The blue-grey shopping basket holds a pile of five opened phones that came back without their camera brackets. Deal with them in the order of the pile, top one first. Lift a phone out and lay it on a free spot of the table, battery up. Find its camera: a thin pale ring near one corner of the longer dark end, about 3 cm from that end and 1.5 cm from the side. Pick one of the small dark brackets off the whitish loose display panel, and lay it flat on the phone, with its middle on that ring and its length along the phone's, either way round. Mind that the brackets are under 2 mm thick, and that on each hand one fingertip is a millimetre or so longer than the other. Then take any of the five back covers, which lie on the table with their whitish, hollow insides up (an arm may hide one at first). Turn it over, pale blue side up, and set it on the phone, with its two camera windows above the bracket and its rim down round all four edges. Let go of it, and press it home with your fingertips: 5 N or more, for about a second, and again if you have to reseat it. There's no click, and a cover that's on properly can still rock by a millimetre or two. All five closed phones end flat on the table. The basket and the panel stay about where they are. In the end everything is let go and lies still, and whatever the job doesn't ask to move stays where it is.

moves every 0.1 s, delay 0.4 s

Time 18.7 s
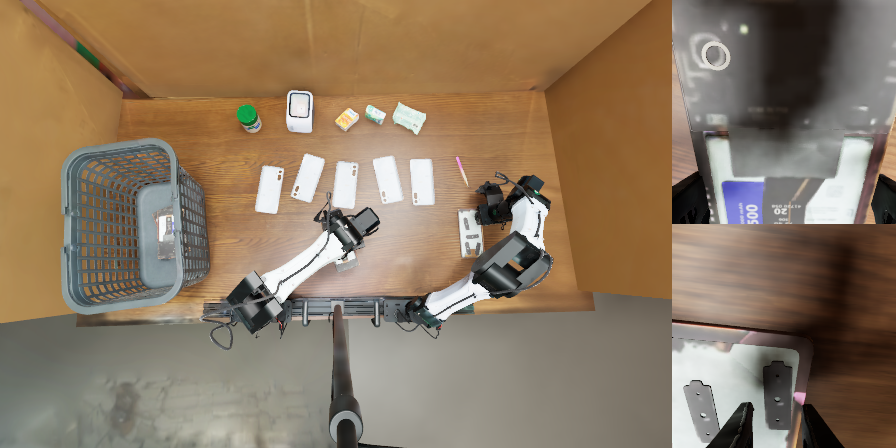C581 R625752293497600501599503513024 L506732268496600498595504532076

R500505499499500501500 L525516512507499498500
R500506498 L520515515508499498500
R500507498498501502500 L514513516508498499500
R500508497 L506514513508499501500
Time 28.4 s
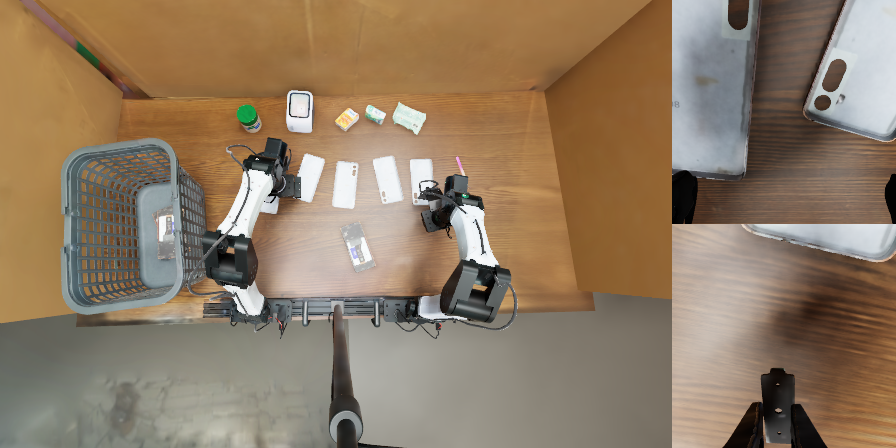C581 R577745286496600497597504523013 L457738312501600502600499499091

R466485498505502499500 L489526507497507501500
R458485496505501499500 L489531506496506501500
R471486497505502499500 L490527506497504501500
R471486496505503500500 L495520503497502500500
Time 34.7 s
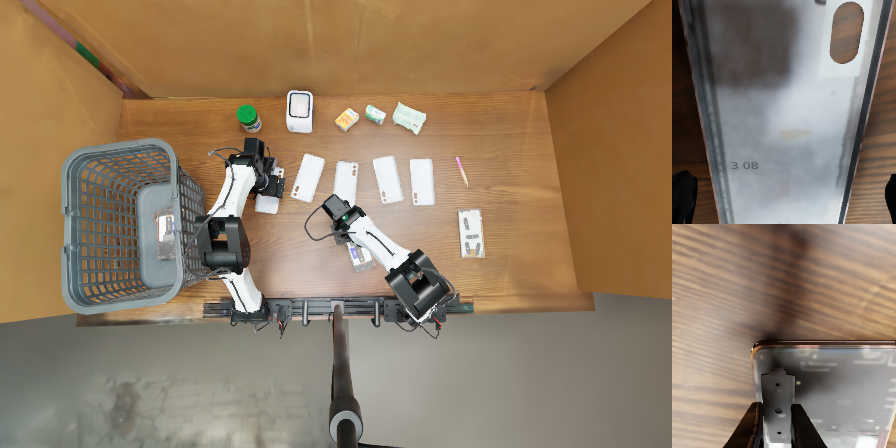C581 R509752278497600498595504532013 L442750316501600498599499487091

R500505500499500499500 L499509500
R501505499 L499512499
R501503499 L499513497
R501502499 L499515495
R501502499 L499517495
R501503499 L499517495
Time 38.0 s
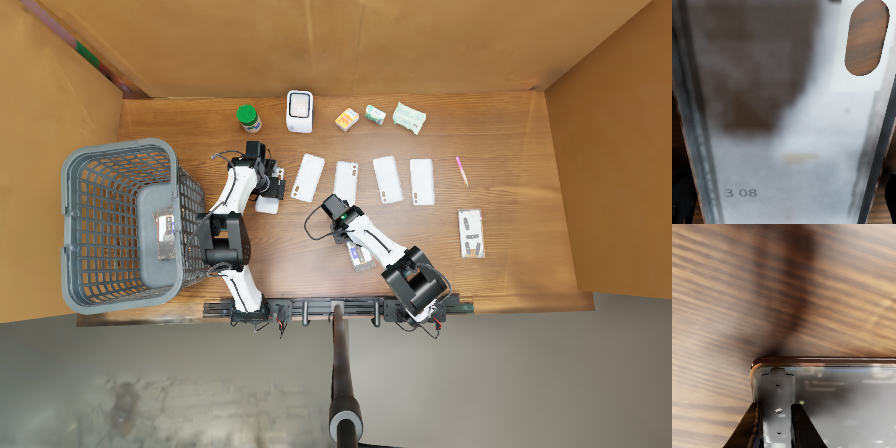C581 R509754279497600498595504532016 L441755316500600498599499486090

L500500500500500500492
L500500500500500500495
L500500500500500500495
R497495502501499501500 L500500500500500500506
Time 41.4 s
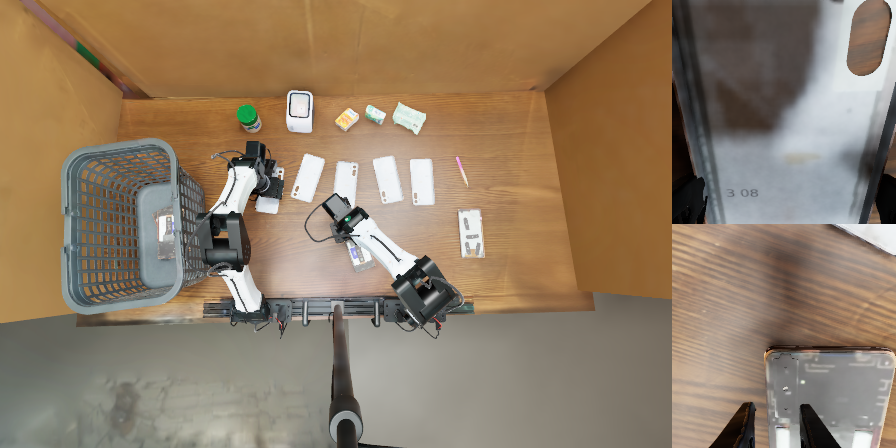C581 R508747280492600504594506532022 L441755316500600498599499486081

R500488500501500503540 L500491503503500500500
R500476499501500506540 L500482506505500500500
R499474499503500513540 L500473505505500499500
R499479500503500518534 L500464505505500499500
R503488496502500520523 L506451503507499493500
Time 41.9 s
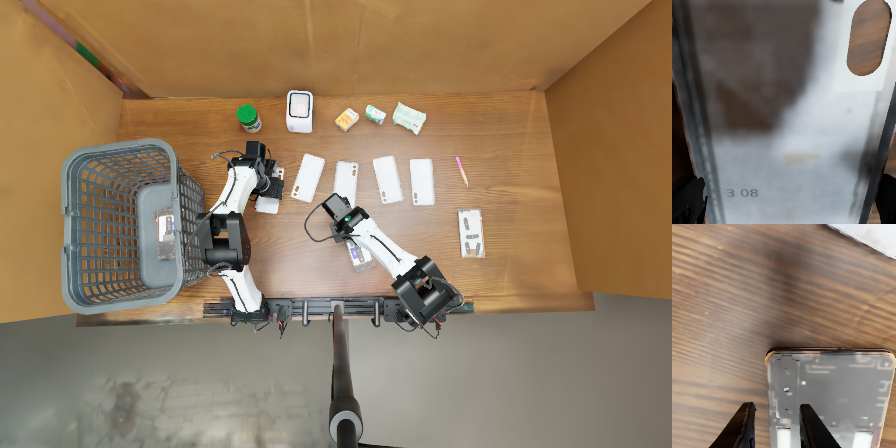C581 R507747280492600504594507532032 L441755316500600498599499486081

R506497488499499518507 L512440504511498488500
R505504487497498512500 L512447509512499489500
R503502488497498513500 L519455503512499483500
R503500489499498516500 L526465494510499478500
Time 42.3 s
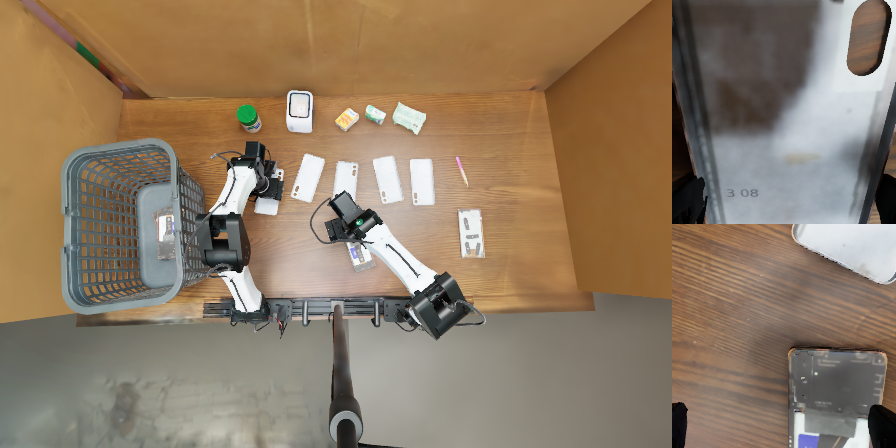C581 R506736282476596511593519532091 L441753314501600496599499487081

R505497488500498519500 L531467485510499473500
R504494487500497520500 L534464486512499471500
R503494486499497520500 L537462485512500470500
R502494485499496520500 L538462484512501469500
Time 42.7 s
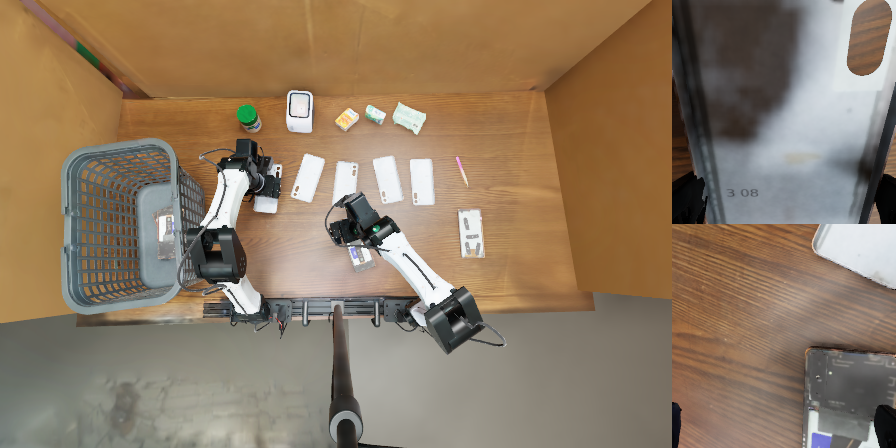C581 R507732282459590514588534533094 L443743313511599503599490489081

R502493485500496521500 L540462483513502469500
R502492485500495521500 L540461482513503469500
R502491484500495521500 L541459480514504469500
R501490484500494522500 L541457479514504469500
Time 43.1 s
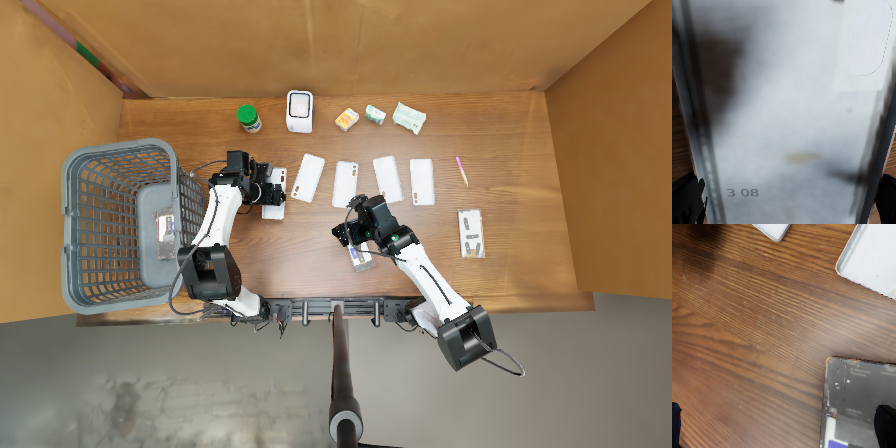C581 R508726281441578520578551536094 L451737307534593511594467489081

R502489483500494522500 L542456476513505469500
R502489483499494521500 L542456475512506469500
R501496484496495515500 L532463482508505476500
R501496484495494514500 L532464480507507477500
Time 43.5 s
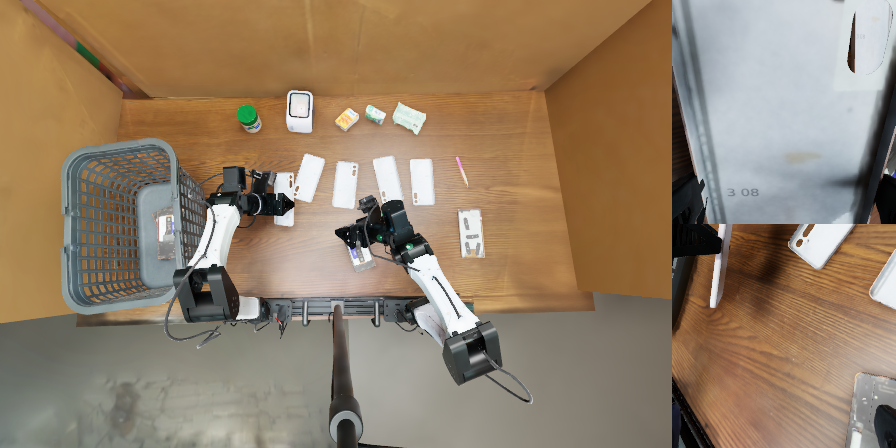C581 R509719280424561524564564542094 L460731301557579520582445482081

R503494485496494515500 L536463477509509477500
R503497487496496513500 L532466479508508480500
R503495486496495513500 L533464476507509480500
R503494486496494513500 L535463474507511479500
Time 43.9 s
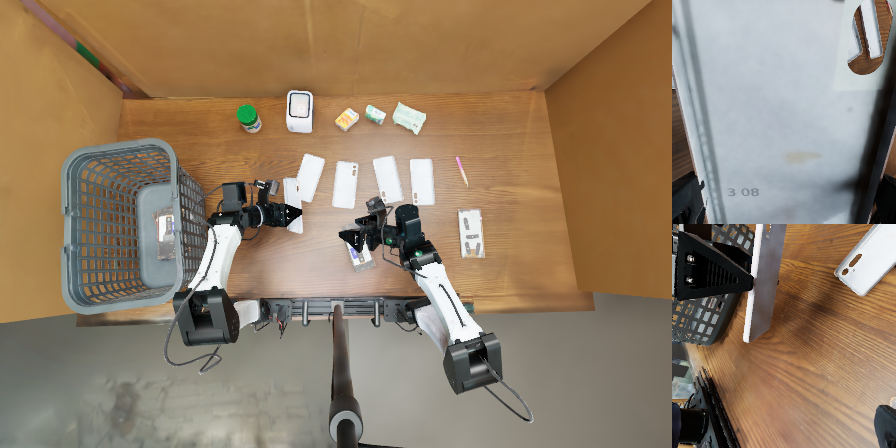C581 R509712279413543524549572550094 L468724295574562526567431473081

R503498487495495510500 L530468475505510482500
R503497486495494510500 L530467473504512481500
R504495487495494511500 L532466470505513481500
R504498488494495509500 L527470473502512484500
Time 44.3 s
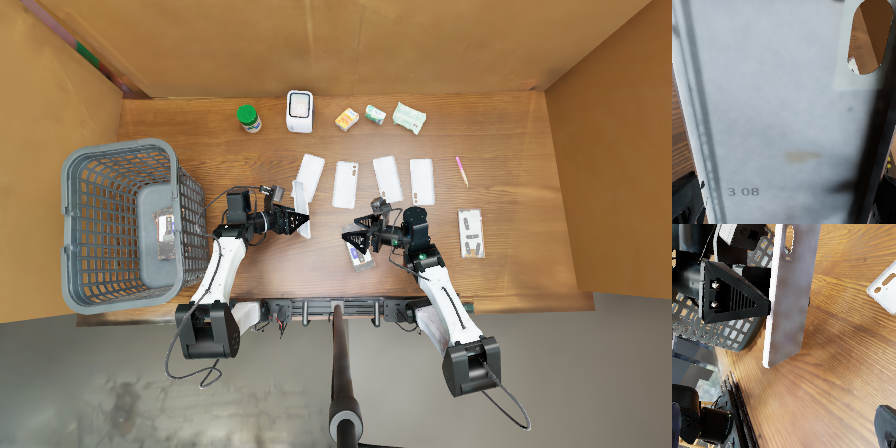C581 R510706278407529522536575555094 L476719290584547527554425462081

R504498487493494508500 L527469469500514484500
R505496488494493509500 L530468469502516484500
R505499490494494507500 L525472471500514486500
R504502488491494505500 L523474469497515488500
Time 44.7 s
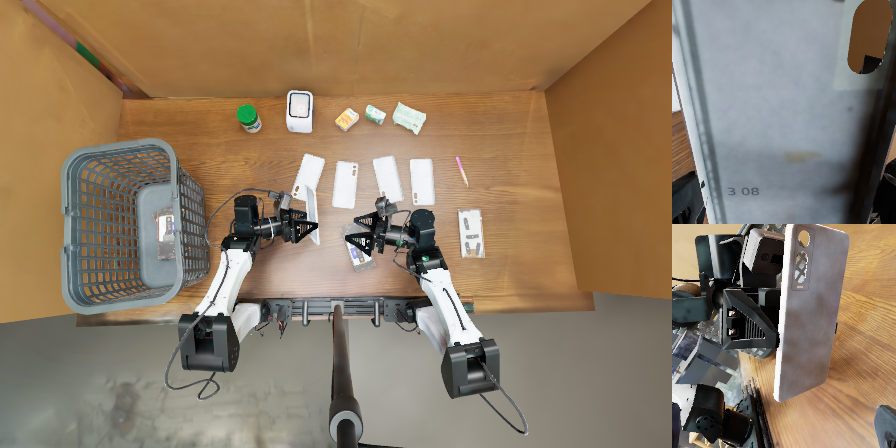C581 R510700276403517519525576560094 L485712284592532523539422451081

R504502489491494505500 L522476470497515489500
R504500491493494505500 L523475470498516489500
R504506492491496503500 L515481476496512492500
R503510493489496501500 L513486478494512495500
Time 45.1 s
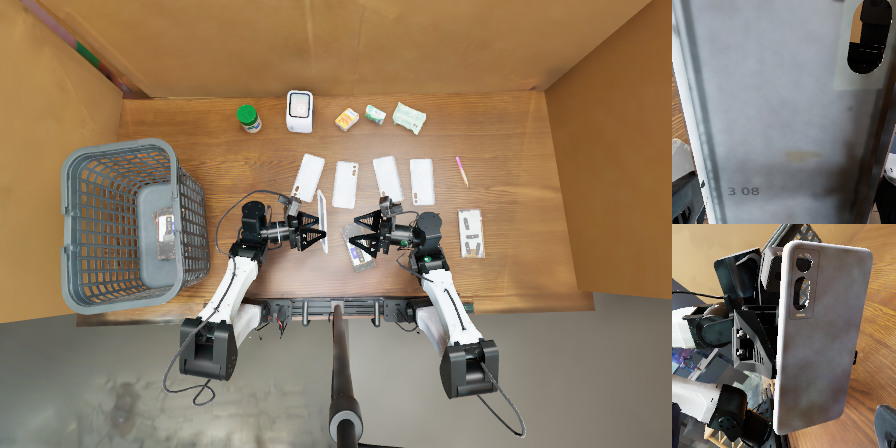C581 R511694275401508513515576564094 L492706279597519514523422442081

R503509495491497501500 L512487480495511495500
R503507496493497501500 L513486481498511495500
R503506497494497501500 L510490482496510496500
R503506498494498501500 L509493483495510497500
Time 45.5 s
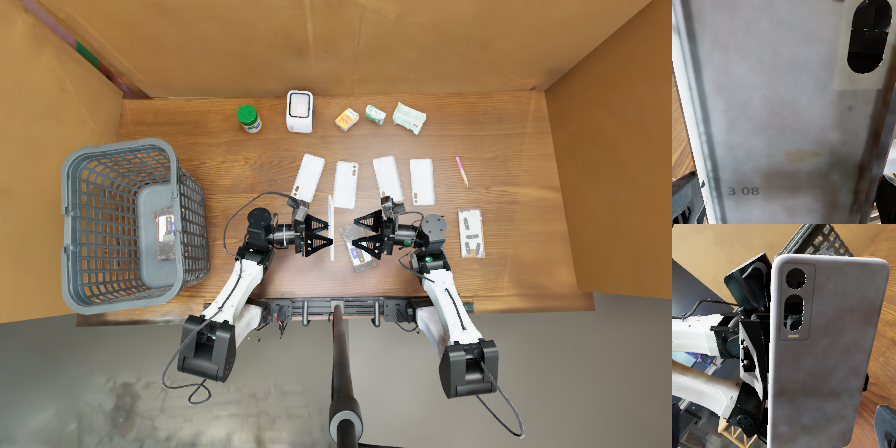C581 R512690273400503508508576565094 L498701274599510504510421439081

R503505499495498501500 L508492484497509498500
R502505499495498501500 L508492484497509498500
R502506500495498501500 L508490485499509497500
R502508500494499500500 L507491486499508497500
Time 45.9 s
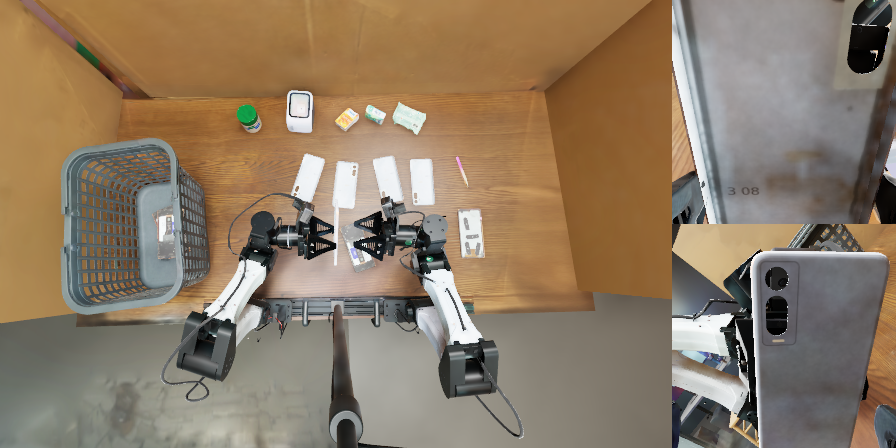C581 R512689272400502505505577563094 L501698271600505498503421438081

R502511501492499500500 L505495488497507499500
R502511502493500500500 L503497489496506500500
R502510502494500500500 L503496490498505500500
R502512502493501499500 L503495491499505499500
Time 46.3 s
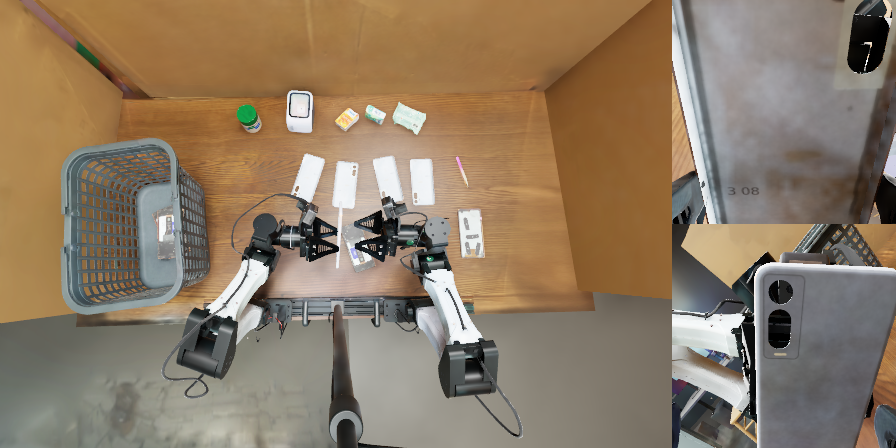C581 R513687271400500503502576565094 L503697269600503494498422438081

R502513502494501499500 L502495491499505499500
R501510502496500500500 L501495493500504499500
R501508501 L501497495
R500507499497500500500 L501497497
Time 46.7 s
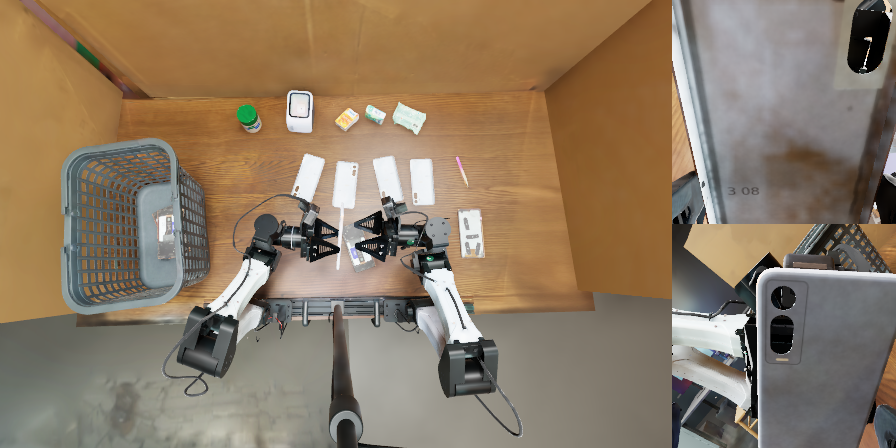C581 R513687271400500502501577563094 L504697268600503492497420440081

R500504499 L500497499
L500497500
L500497500
L500498501
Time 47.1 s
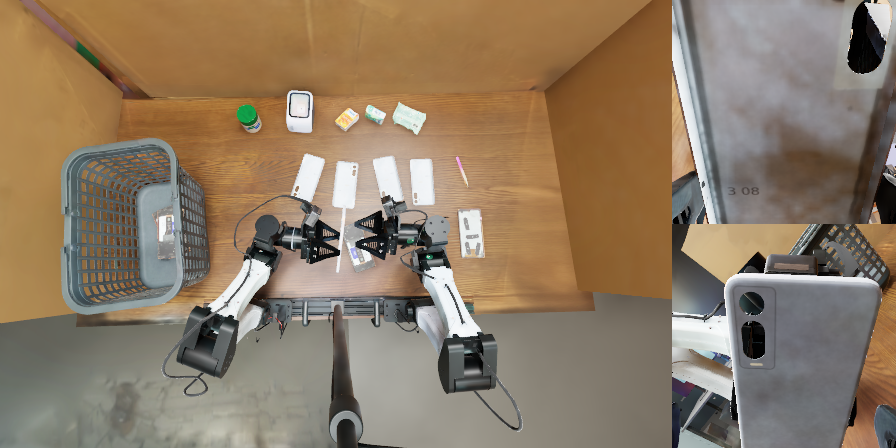C581 R513689272400500502501579561094 L504696266599502488495419441081

L500498501
hold
hold
hold
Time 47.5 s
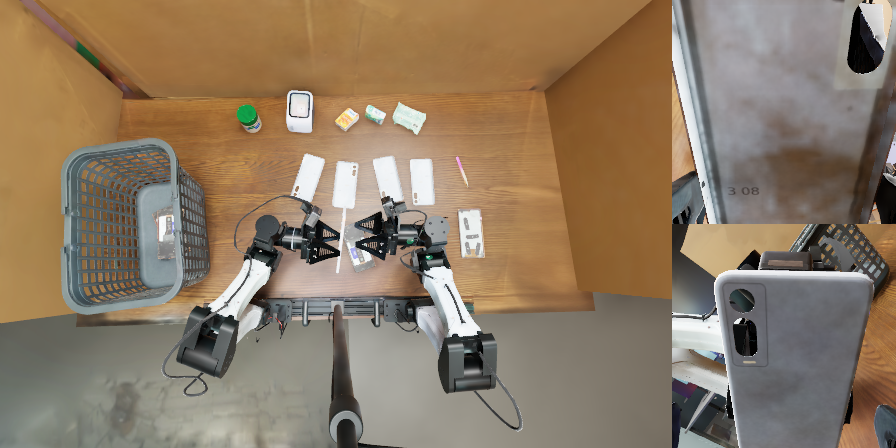C581 R513689271400500502502580560094 L504696266599502488494419441081

R496502500
R492503500500500499500
R491504501
R492502501
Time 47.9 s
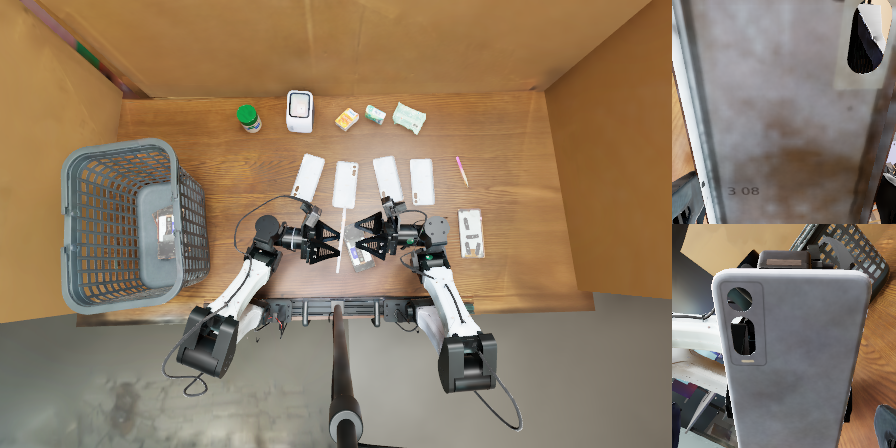C581 R513689271400500502502580560094 L504696266599502488494420441081

R493501502
R492502503
R490502502501501499500
R491503502
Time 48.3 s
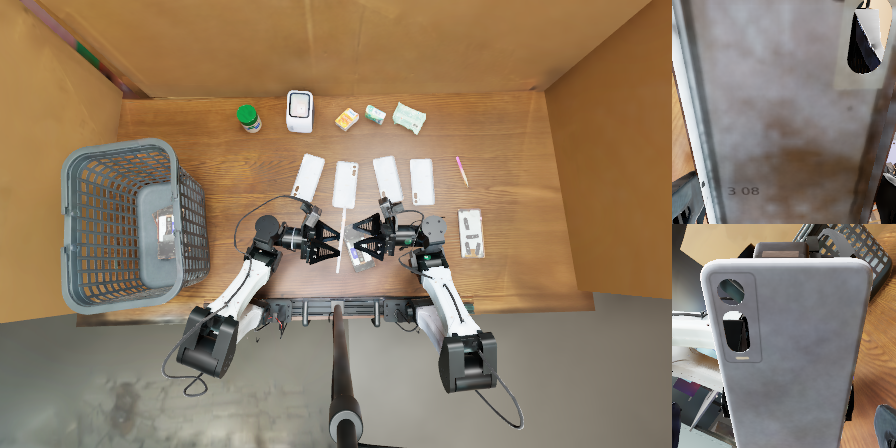C581 R512691271400500501501581559094 L504696266599502488494420441081

R493502503
R496501504
R497500503
R498499502
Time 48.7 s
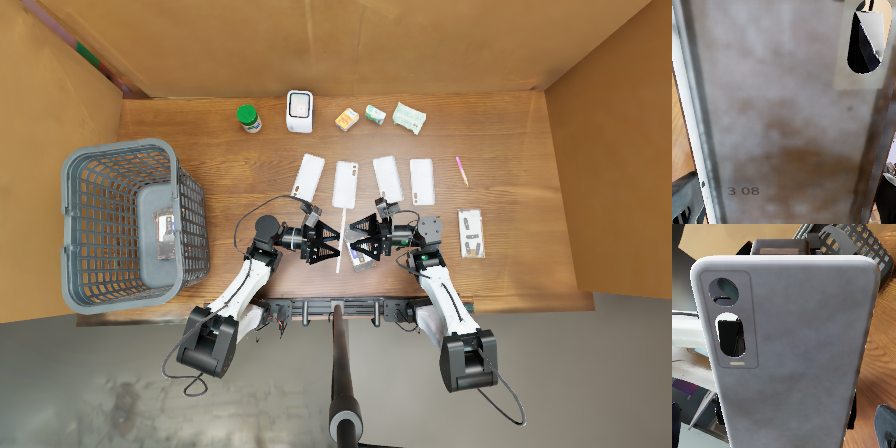C581 R510691270400501501501581559094 L504696266599502488494420441081

R498499502
R498499502
R498499502
R498499502
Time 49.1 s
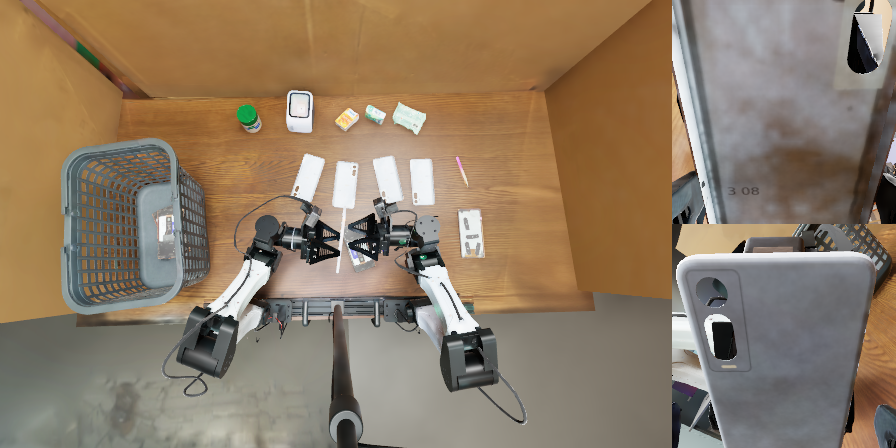C581 R509692271400501501502581558094 L504696266599502488494420441081

R499498501
R500498501
R500498501
R500497501
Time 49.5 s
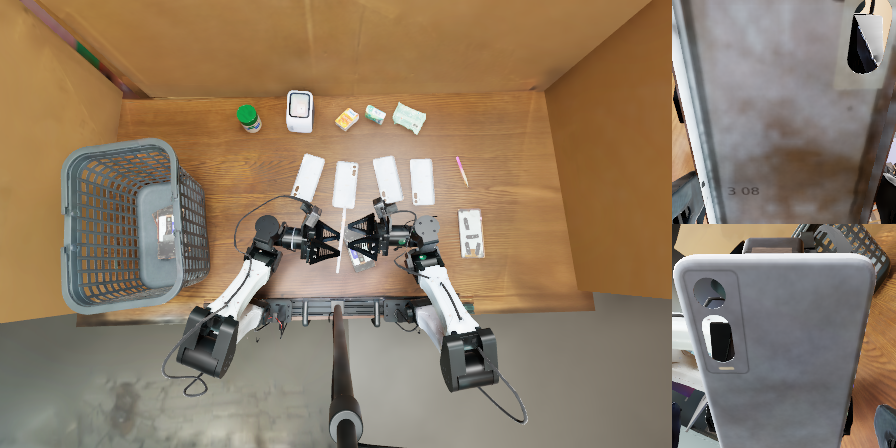C581 R509692271400502502502581559094 L504696266599502488494420441081

R500498501
R499497501
R498497501
R498497500
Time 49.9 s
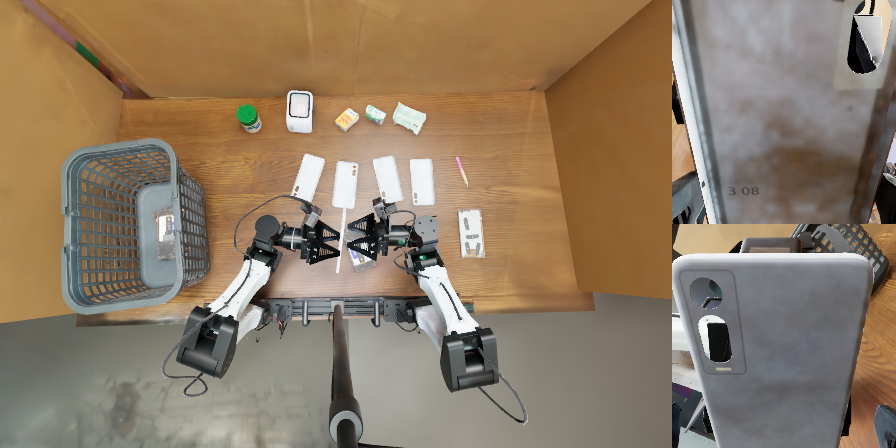C581 R508692271400502502503581559094 L504696266599502488494420441081

R499497501
R500497501
R500497501
R500497501
R500498500
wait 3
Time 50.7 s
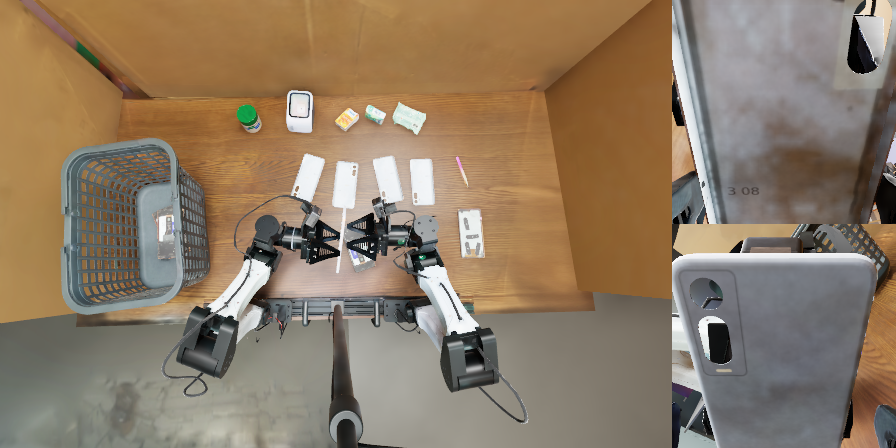C581 R508692271400502502503580559094 L504696266599502488494420440081

R500499500500501500500
R500498500
hold
R500498499
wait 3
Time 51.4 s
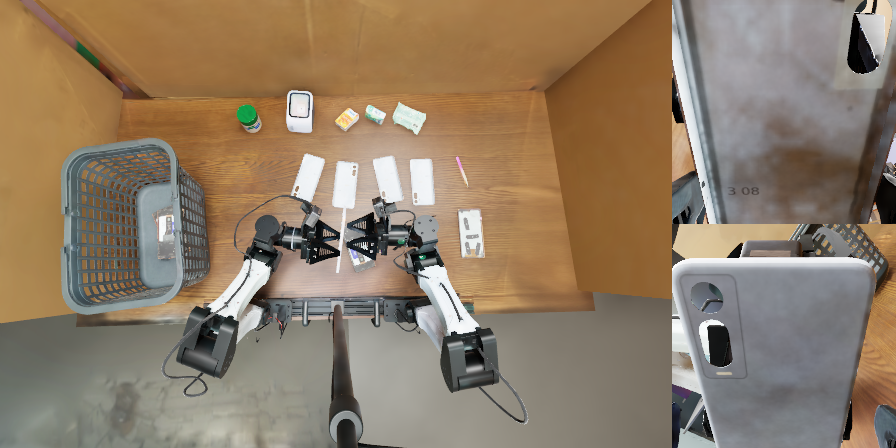C581 R508692271400502503503581559094 L504696266599502488494420440081

hold
hold
R497501501500501499500
R494501501
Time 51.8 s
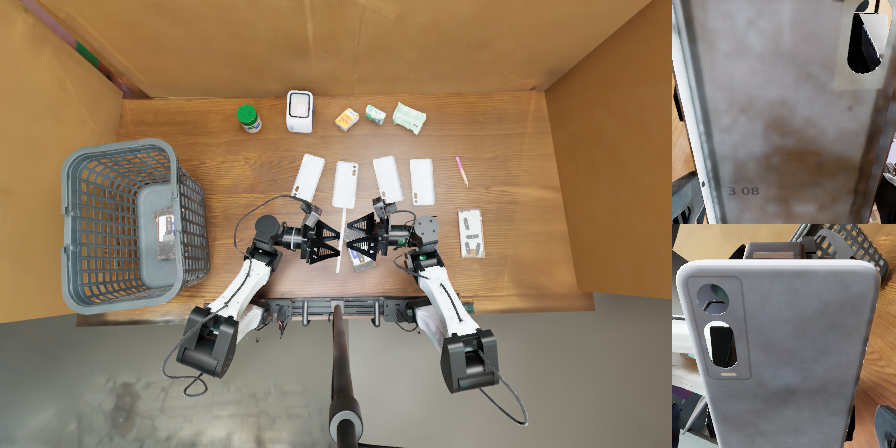C581 R508691271400502503503580560094 L504696266599502488494420440081

R494500502502502499500
R494499503503503500500
R493500503503503500500
R494500503503503500500
R497502503
R499501503
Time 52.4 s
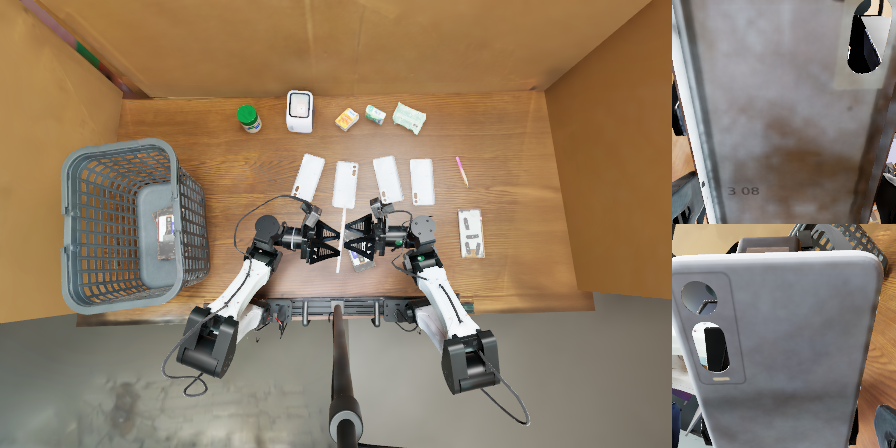C581 R506692271400503503504582558094 L504696266599502488494420440081

R500501502
hold
hold
hold
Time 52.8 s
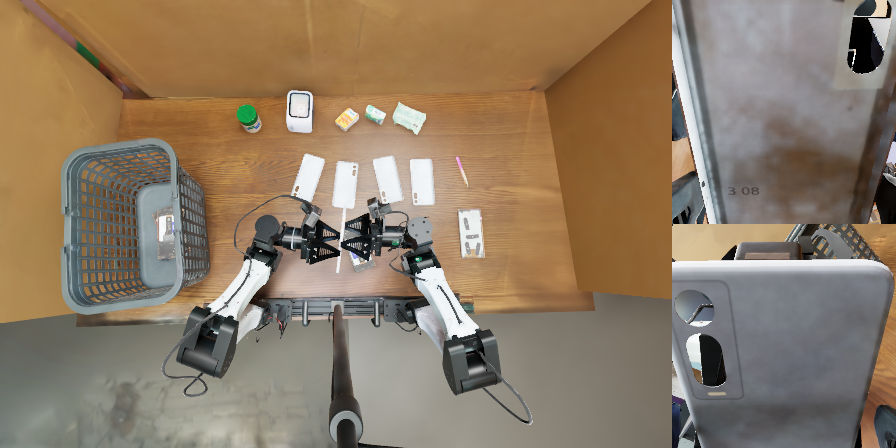C581 R504691271400503505506581559094 L504696266599502488494420440081

R500502500
R500503500
R500503499
R500503499
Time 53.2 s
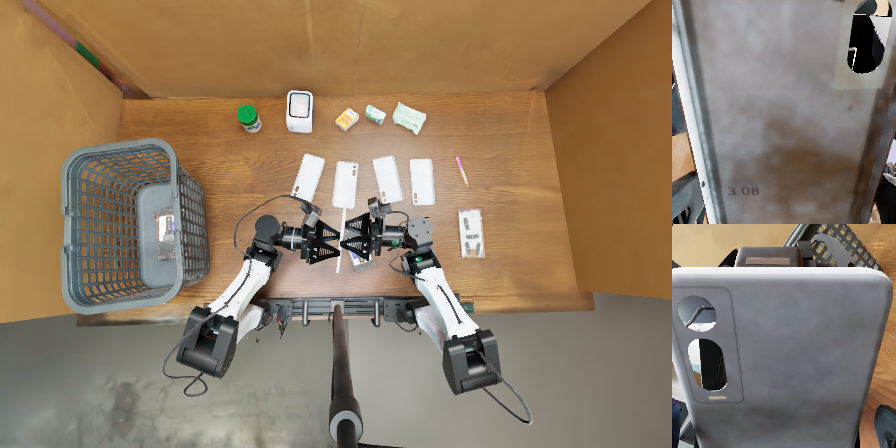C581 R504691272400503506506580560094 L504696266599502488494420440081

R500503499
R500503499499500499495
R500503499499500499495
R500503500499500499492
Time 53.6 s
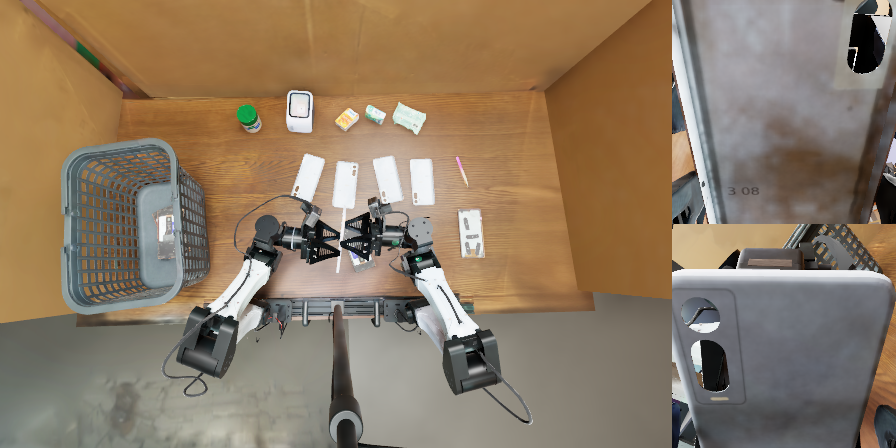C581 R504691272400503506506580560094 L504696266599502488494420440081

R501501500500500500492
R501501500500500500492
R500501500500500500492
R500502500499500500492
R500502500499500500495
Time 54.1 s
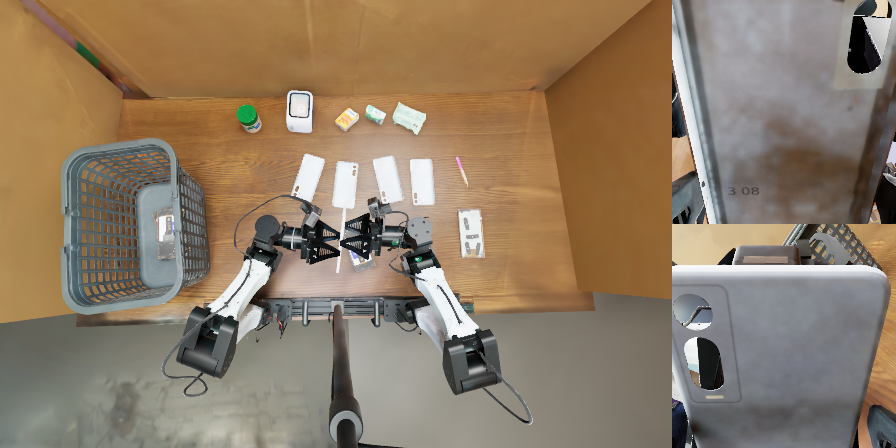C581 R504691272400503506506580560086 L504696266599502488494420440081

R500502500499500500495
R500502500499500500506
hold
hold
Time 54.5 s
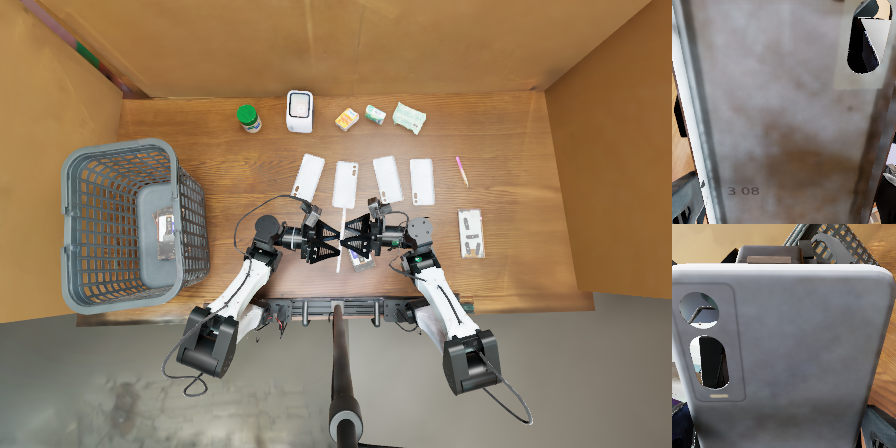C581 R504691272400503506506580560081 L504696266599502488495420440081

hold
hold
hold
hold
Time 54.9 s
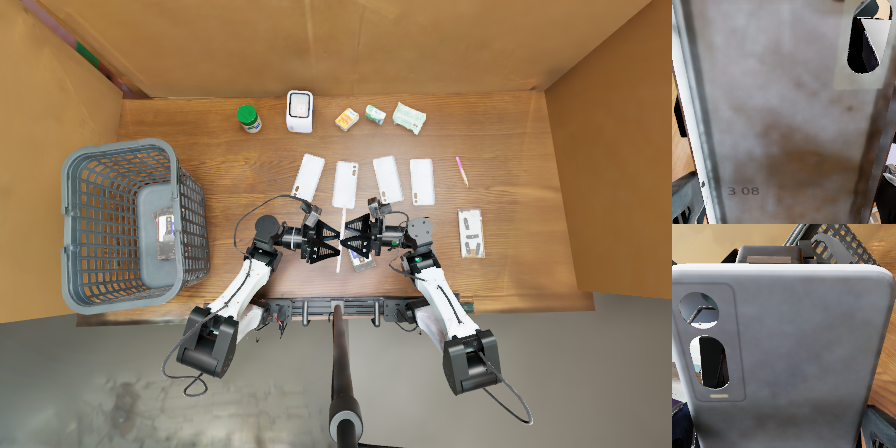C581 R504691272400503506506580560081 L504696266599502488495420440081

hold
hold
hold
hold
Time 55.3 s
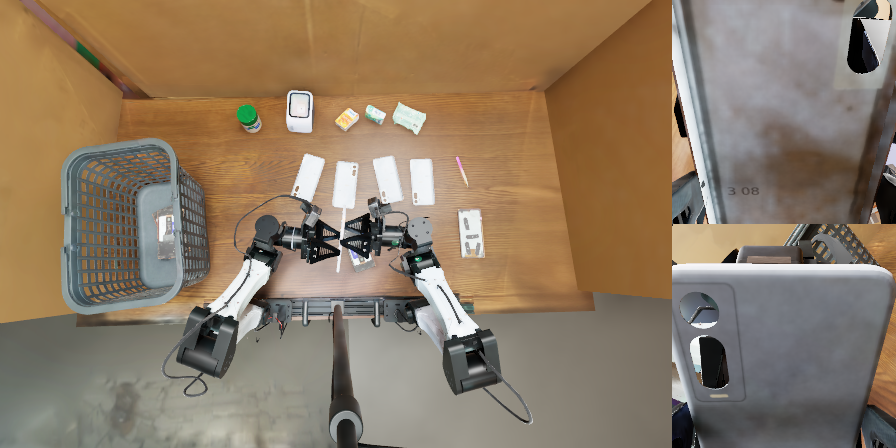C581 R504691272400503506506580560081 L504696266599502489495420440081

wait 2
L500500499499501500515
L500500499499501500515
L500500500500500500508
R500495500
R500495500
R500495500
R500495500 L497500502500498501500
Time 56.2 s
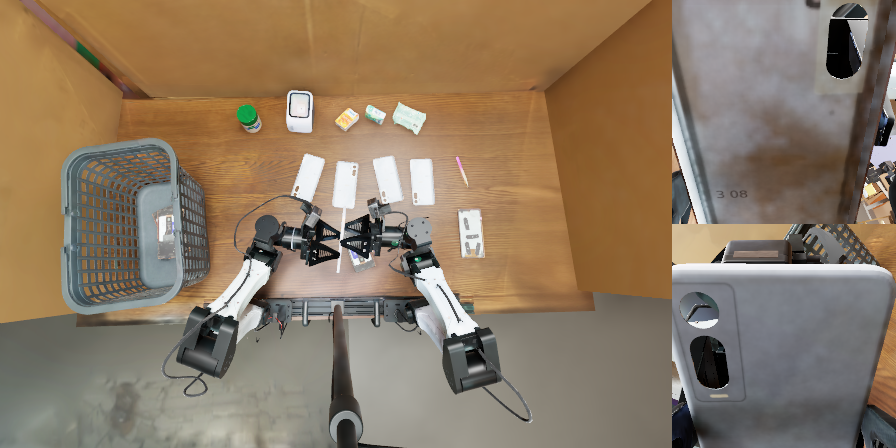C581 R504693272400503506506581559081 L504696266599502487494420440095

R500495500 L493500502500496501500
R502495500 L483499503501493500500
R505495501 L474499506502489500500
R510497501 L466501507501485502500
R515496501 L464506506499483503500
R517498498503500499500 L462504509502481505500
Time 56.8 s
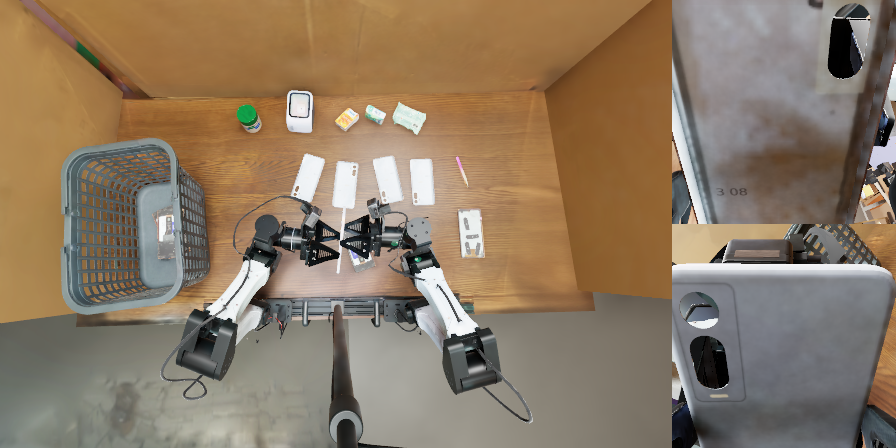C581 R504693271400503506506581558081 L503695266599502488495419441095

R516500495504499499500 L462503512502479507500
R513500495507500498500 L462498517505478509500
R511503496507500498500 L461490522510478511500
R507500497508500499500 L473492518511485509500
